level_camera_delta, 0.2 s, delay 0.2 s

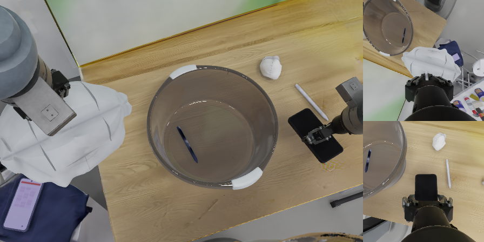R 390 848 352, -11 97 20, 88 0 48, 82. L -241 538 282, -15 95 29, -71 10 -70, 11. Camera 948, 0 91 42, 100 0 0

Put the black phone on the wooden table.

R506548500500500500458 L500500500500500500489
